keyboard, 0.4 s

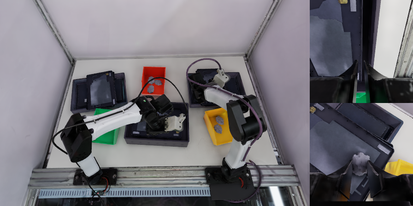R 296 865 571, 72 50 49, 58 -4 -81, 30. L -27 845 352, 29 96 -2, -8 0 -100, 12. Camera 953, -3 85 52, 100 3 0

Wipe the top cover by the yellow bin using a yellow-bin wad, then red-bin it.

R> d1 w45 x18 L> a82 r10 w11 i5 q27 l6 z18
